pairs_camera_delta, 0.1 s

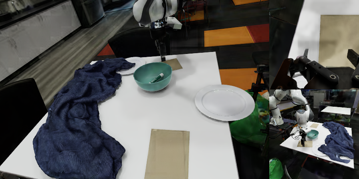R 143 -169 904, 22 78 59, 7 58 -81, 88. Camera 465, -22 -78 -59

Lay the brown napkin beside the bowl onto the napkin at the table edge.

position x=-1 y=+0 z=+2 rotation rx=+0.3 ry=-0.2 rz=+0.0
